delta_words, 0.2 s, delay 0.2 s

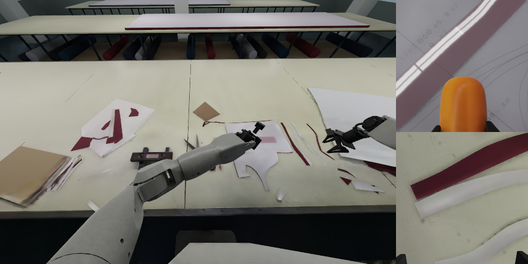R 742 627 392, -25 96 7, 25 -1 97, 66. L 319 624 442, 50 71 50, 70 1 -71, 26. Base. Head 0 51. Camera 772, 0 78 63, 100 0 0

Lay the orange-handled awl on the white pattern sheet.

R right 0 tipaway 0 open 1 L right 0 close 26 B500480500
